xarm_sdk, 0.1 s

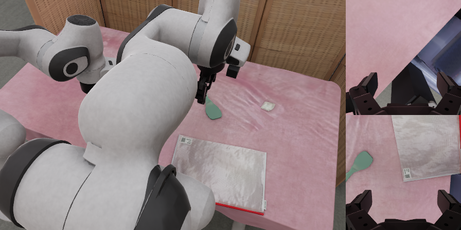R 342 -257 319, 4 1 -100, -100 3 -4, 85. L 229 70 196, -13 2 -99, -74 -67 9, 77. Camera -217 -372 943, 56 22 -80, 37 -93 0
right.set_servo_cartesian([342.3, -256.8, 319.3, -177.5, 0.8, -91.7])
right.set_gripper_position(849)
left.set_servo_cartesian([228.8, 69.8, 195.9, 175.1, 5.7, -48.5])
left.set_gripper_position(768)

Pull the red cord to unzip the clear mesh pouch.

right.set_servo_cartesian([343.0, -258.7, 319.4, -177.4, 0.8, -91.7])
left.set_servo_cartesian([216.2, 40.7, 183.1, 175.5, 6.4, -42.5])
left.set_gripper_position(770)
